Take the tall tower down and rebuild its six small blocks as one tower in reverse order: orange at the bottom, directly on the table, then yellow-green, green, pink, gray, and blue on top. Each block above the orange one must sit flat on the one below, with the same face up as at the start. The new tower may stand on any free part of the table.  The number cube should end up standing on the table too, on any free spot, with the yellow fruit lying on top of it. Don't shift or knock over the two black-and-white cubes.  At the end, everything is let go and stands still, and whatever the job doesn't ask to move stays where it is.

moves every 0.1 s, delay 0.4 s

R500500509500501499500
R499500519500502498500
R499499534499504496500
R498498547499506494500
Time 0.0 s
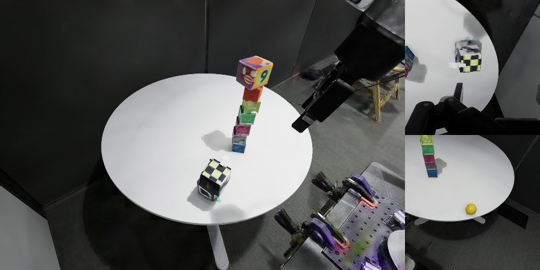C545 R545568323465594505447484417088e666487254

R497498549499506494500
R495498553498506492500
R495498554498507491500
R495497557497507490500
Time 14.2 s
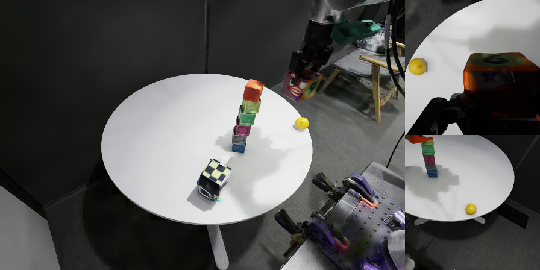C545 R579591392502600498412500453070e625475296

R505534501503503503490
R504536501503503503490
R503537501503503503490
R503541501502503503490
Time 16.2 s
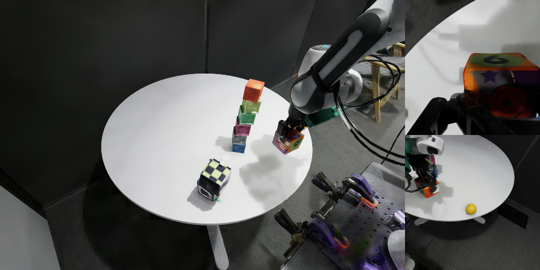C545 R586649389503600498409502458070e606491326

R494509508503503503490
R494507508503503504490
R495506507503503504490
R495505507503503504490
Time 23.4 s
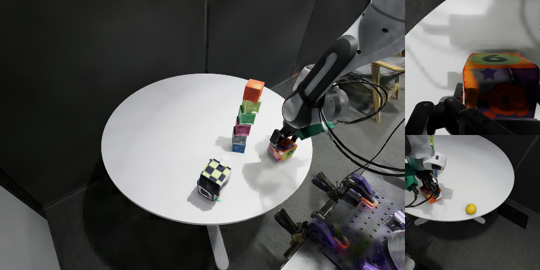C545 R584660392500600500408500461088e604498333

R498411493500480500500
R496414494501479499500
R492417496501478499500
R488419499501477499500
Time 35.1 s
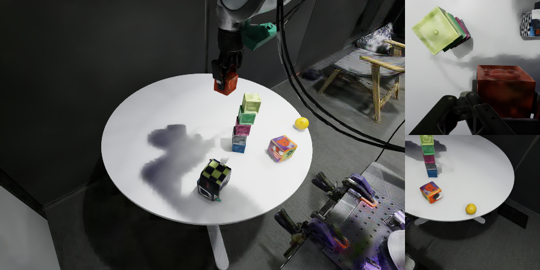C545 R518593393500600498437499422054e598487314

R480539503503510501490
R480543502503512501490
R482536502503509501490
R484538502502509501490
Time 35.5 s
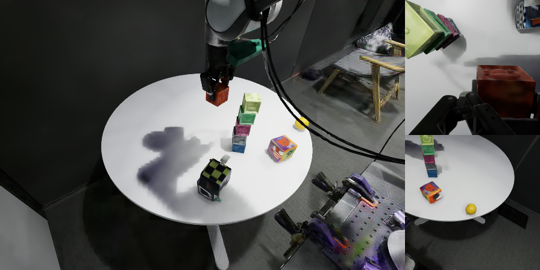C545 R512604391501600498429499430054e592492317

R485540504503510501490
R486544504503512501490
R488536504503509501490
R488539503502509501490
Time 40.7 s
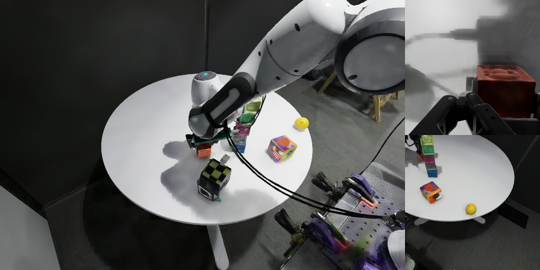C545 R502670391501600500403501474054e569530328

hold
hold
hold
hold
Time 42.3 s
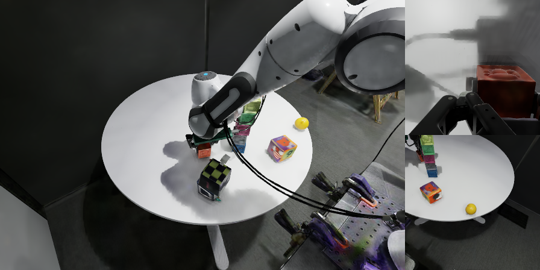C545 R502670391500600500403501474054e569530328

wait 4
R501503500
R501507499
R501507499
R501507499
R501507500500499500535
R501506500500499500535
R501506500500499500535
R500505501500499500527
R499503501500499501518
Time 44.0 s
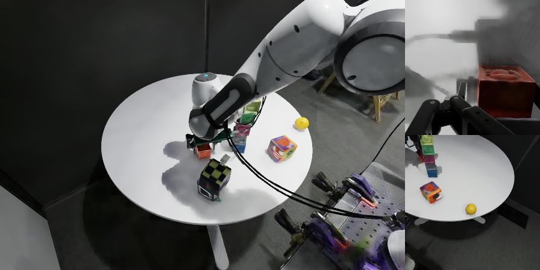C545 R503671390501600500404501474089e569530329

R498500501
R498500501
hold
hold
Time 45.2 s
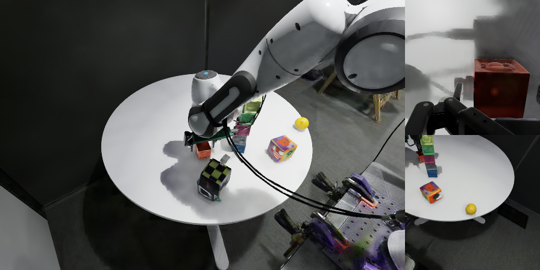C545 R500668392498600501403499474089e569528329

R523431487499508496500
R526424487499509496500
R527416488499510496500
R526436487499508496500
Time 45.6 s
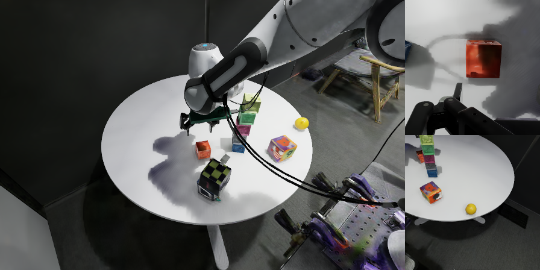C545 R498645394496600501403497475089e574516325

R531436488499509496500
R536437490499509496500
R549436494499510496500
R559434497499510496500
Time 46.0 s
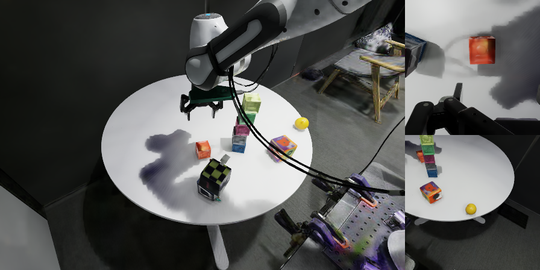C545 R500625395496600501402497481089e579505321

R552452495499509496500
R555469494499508496500
R556485494499507496500
R561493496499507496500
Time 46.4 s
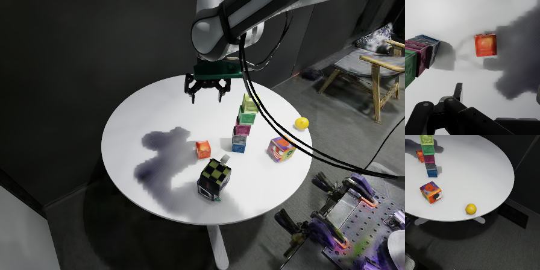C545 R505610396497600501401497486089e585497317

R552495495499505496500
R553498497500504497500
R550500497500503497500
R549503498501503497500
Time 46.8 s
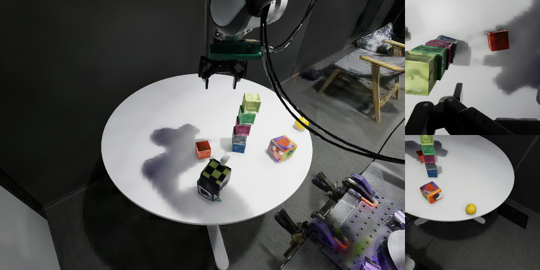C545 R518600399497600500400497493089e593490314

R546503498501503498500
R536501496
R531501495
R527500494
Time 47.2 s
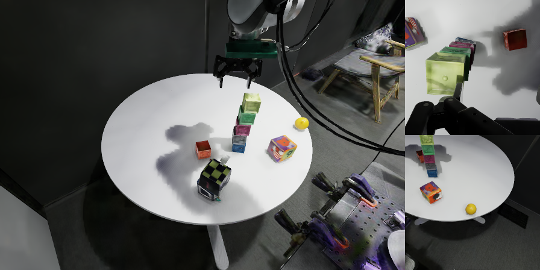C545 R529601400498600499400498497089e597488313

R526500494
R525500494
R524500494501501498500
R522499494
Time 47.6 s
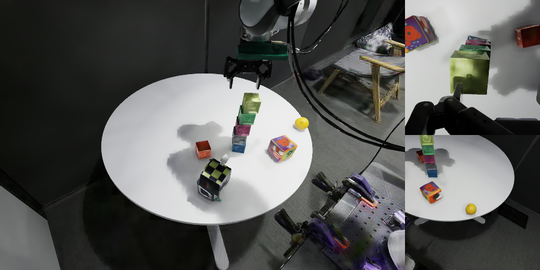C545 R536602402499600499400499499089e599486313

R522499494
R521499494
R519498494
R517497493
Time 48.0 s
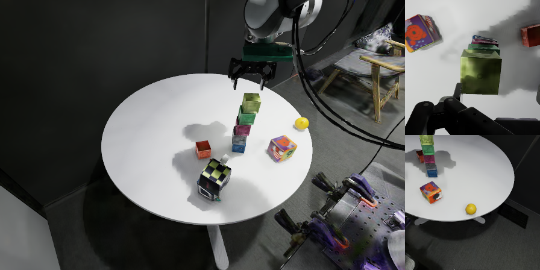C545 R540604403499600499400499499089e600486313

R515496492
R513496492
R513496492
R513496493
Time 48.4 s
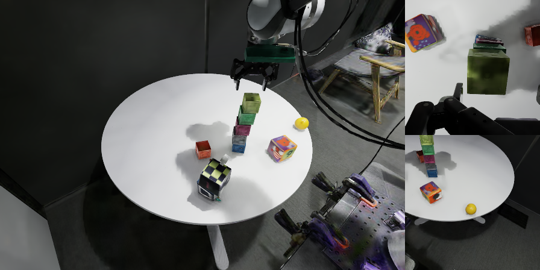C545 R542605403499600499400499500089e601486313

R512496493
R508497495
R504498496
R500500498
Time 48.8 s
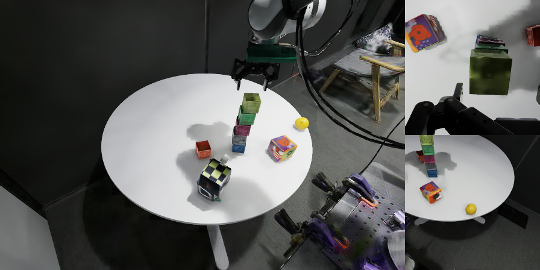C545 R543604403500600500400500499089e602485313

R498501500
R498502501
R498501502
R499501502
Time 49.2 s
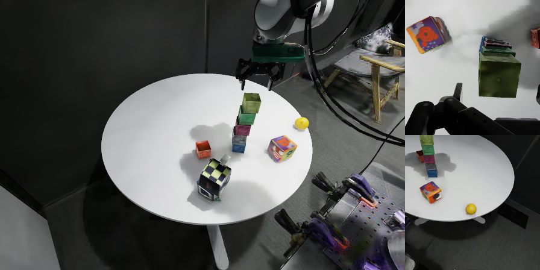C545 R546603401500600500400500499089e604484311

R499501503
R499501503
R499501503
R499501502
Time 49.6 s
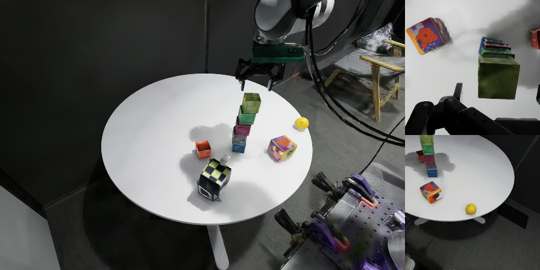C545 R546603401500600500400500500089e604484311

R498501502
R497514502500501500500
R496526501
R496535501
R496540499
R496534497
R496527496
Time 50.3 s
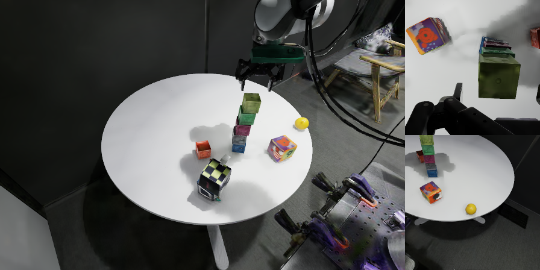C545 R546604401500600500400500500089e603484311

R496516496498501502500
R496507495498501503500
R495502495498501503500
R495500496499501503500
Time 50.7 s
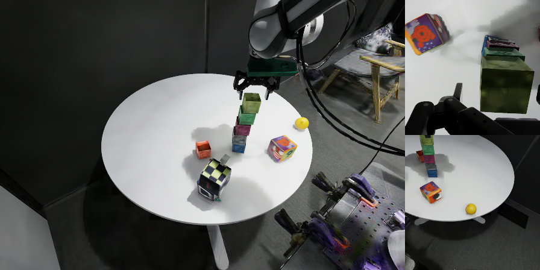C545 R546614402502600501400502500089e599487314

R495500496499501503460
R496500496499501503460
R497500495498500502460
R499500496499500502460
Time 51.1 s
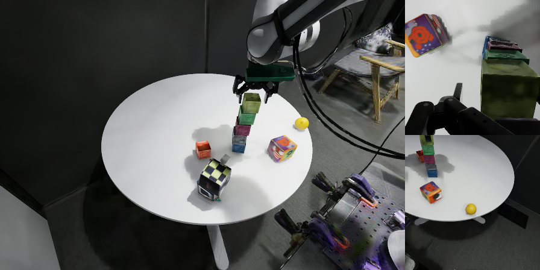C545 R546617402503600501400503501089e598488316

R501500497499499501460
R502500499499499501460
R502499498499499500460
R502499498500499500460
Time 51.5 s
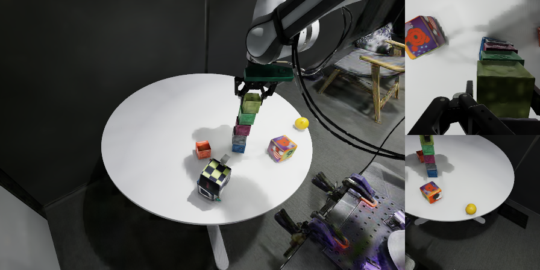C545 R544617402501600500400501502056e598488316

R501499498500499500460
R501499498
hold
hold
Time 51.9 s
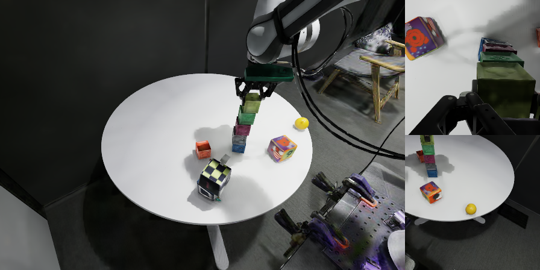C545 R545617402500600500400500502054e598488316

hold
hold
hold
hold
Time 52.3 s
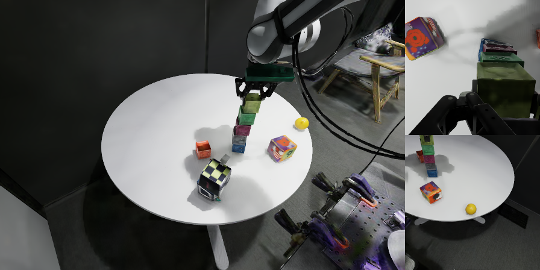C545 R545617401500600500400500501054e598488316

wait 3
R498491500
R496482500
R481471496500498500490
R467462492500496499490
R456469489499495498490
R450478490499495498490
R450490492499496497490
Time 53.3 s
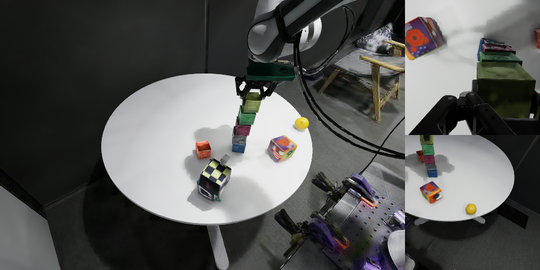C545 R544615401499600501400499501054e599487314

R464498497500498496490
R467512501500498496490
R467524503500498496490
R463532503500497496490
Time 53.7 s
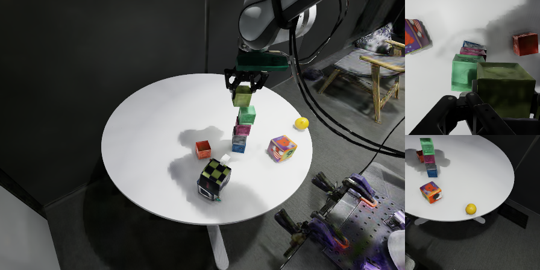C545 R530606396496600500400496494054e598486312

R468528504500498496490
R468533505501498497490
R469537507501497497490
R469543507501497498490
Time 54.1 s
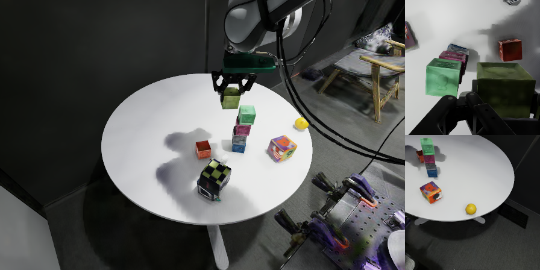C545 R522608393497600500401497490054e595488312

R473537508501497498490
R475541508502497499490
R476543508502496499490
R476547507501495499490
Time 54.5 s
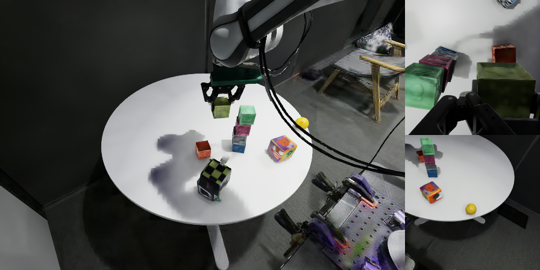C545 R515616391499600499401499485054e588494315

R479540507501495499490
R480543508501495499490
R481542508501496499490
R482541508501496500490
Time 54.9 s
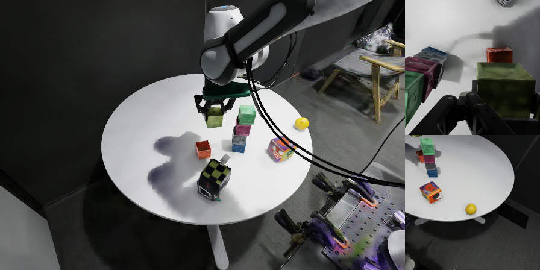C545 R510628390499600499402499482054e582501319

R483538508501496500490
R485530508501497500490
R487526508
R488522508
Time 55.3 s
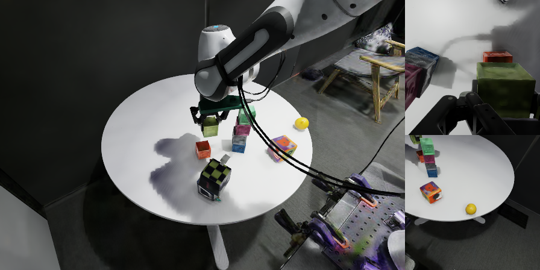C545 R507639390500600499403500478054e578507321

R488520508501498500490
R489519507
R489518507
R490518507
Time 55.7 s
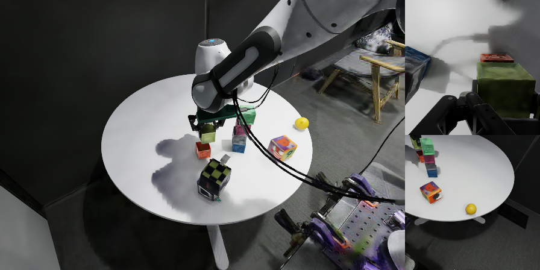C545 R505646390500600499403500476054e575512323

R490517507
R490517506
R491514506
R491511506
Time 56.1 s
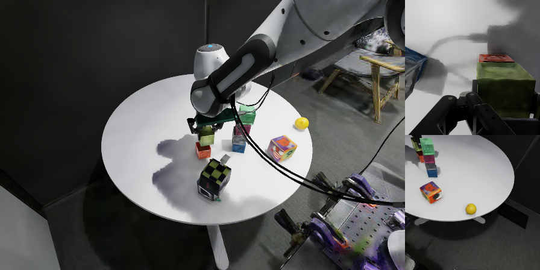C545 R504649390500600500403500475054e574514324

R492509506
R492508506
R492507506
R493508506
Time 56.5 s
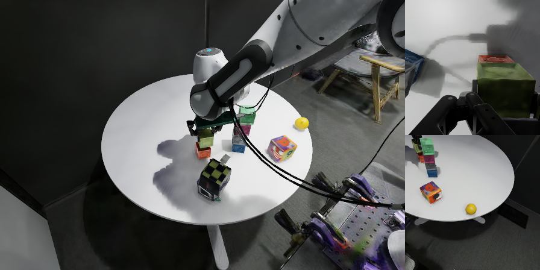C545 R504652390500600500403500474054e573516324

R494507505
R496506504
R498503502
hold
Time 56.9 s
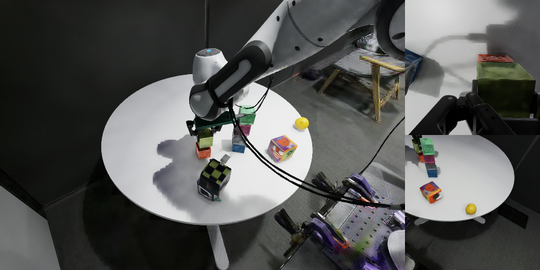C545 R503652390500600500403500474054e573517325

hold
R501497499
R502498499
R503498498
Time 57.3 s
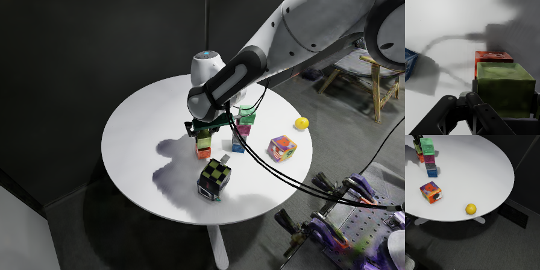C545 R501654391500600500403500474054e572519325

R503498498
R503498498
R503498498
R502498499
R502498499
R501498499
R501498499
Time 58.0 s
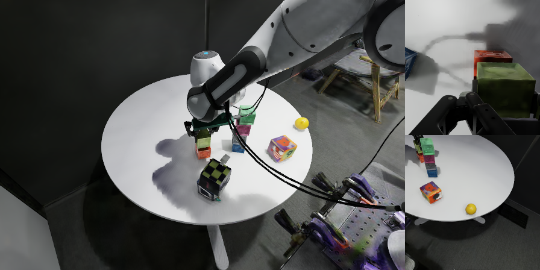C545 R501654392500600500403500474054e572519325

R501498499
R501503499
R502509499
R502512498
R502515499
R501514500
R500512501
R499510501
R498508502
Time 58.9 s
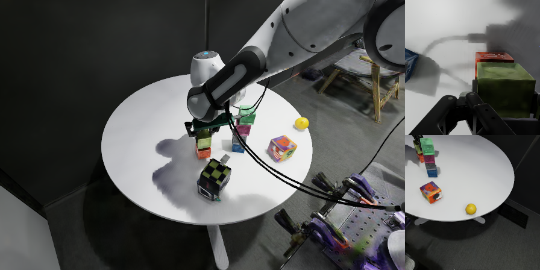C545 R502655391500600500403500474054e571519325

R498508502
R498508502
R497507502501499501535
R497506503501499501535
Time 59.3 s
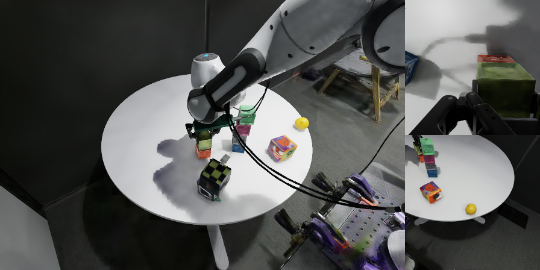C545 R503656391501600499403501474054e571520325

R497494503501499501535
R497483502500500501527
R497463502500501501518
R499446500500502500508
R504428499499504499500
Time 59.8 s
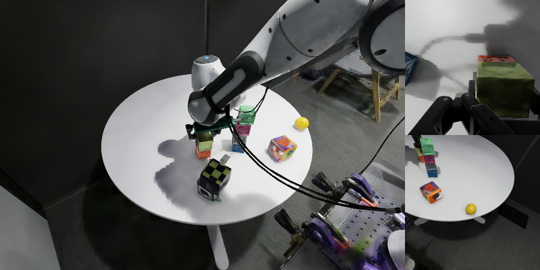C545 R503657391501600500404501473066e571520326

R511417496498507498500
R521413494498510498500
R529414493498512498500
R545424494498513498500
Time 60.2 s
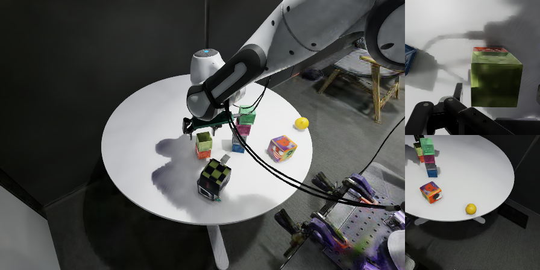C545 R500648393498600502404499473089e573516324

R558434496498514498500
R565457497498513498500
R567475496497512498500
R564488495497511498500
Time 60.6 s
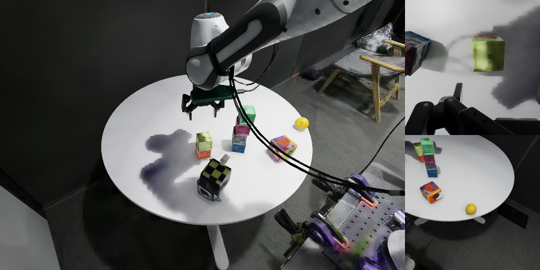C545 R502627396498600502402498480089e578506320

R548494492497508498500
R543498494498507499500
R539500495499506500500
R538501497500506500500
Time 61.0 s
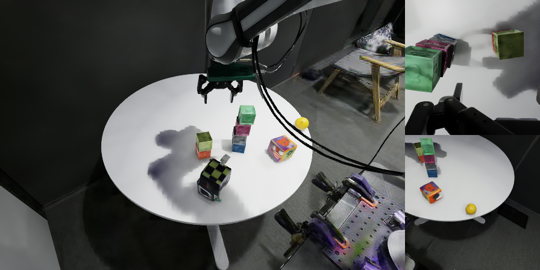C545 R519615399499600501400499491089e588495317

R537500498500505500500
R529498496500504501500
R524496495500503501500
R520496495
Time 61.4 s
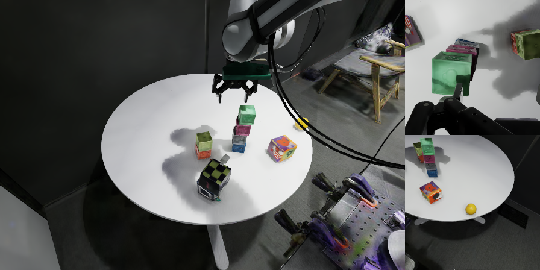C545 R530616400501600500400501497089e592492316

R518496495
R517496495
R517496495499501501500
R516496495
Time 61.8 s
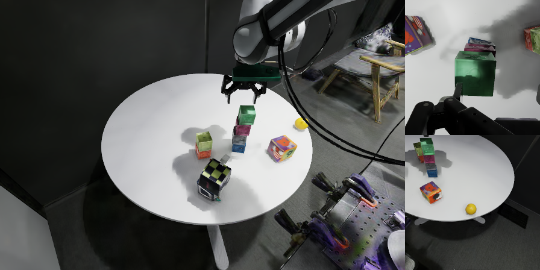C545 R536617401501600501400501500089e594491316

R516495496
R514495496
R511495495
R508494494
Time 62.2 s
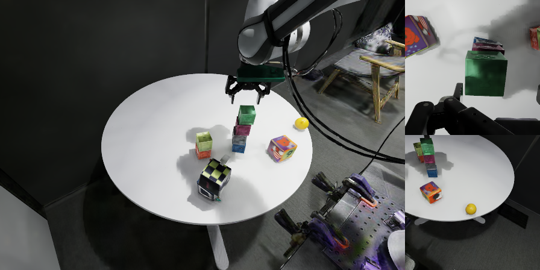C545 R540618402501600500400501501089e595490316

R506494493
R506494493
R506494494
R505494494
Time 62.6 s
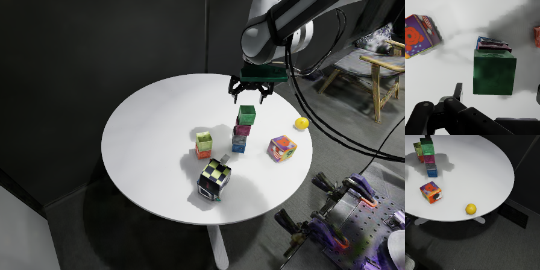C545 R542618403501600500400501502089e596490316

R504496496
R502498497
hold
hold
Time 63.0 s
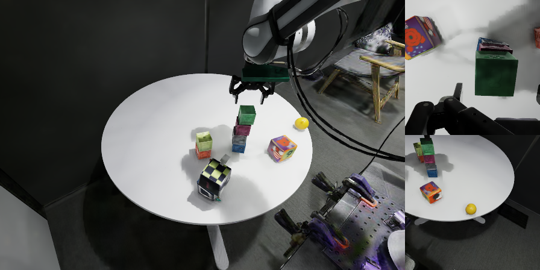C545 R543618402500600500400500502089e597489316

R498502501
R498502501
R498501502
R499501502
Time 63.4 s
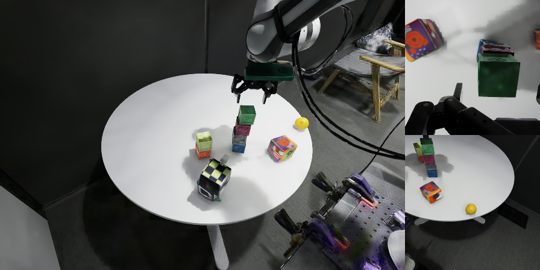C545 R544616401500600500400500502089e598488315

R499501503
R500501503
R499501502
R499501502
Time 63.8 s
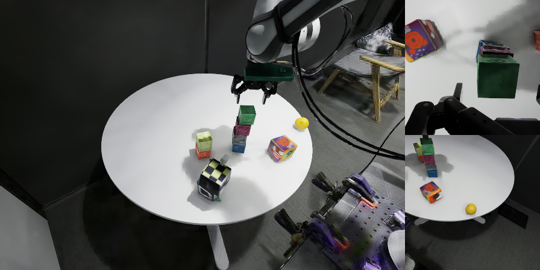C545 R544617400500600500400500502089e597489316

R499501502
R499501502
R498513501500501499500
R497526500
R497535500
R497540500
R498534501
R498527501
R498515502
R497506502
R497501502
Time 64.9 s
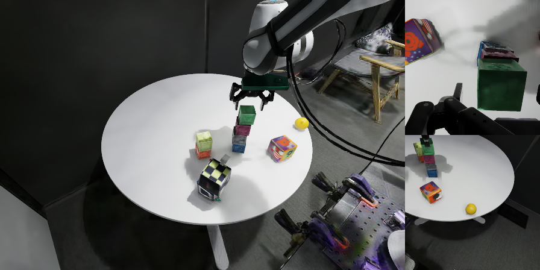C545 R543625400501600500400501501089e595491318

R497499501
R498499500500501501460
R499500499500500501460
R500501499500500500460
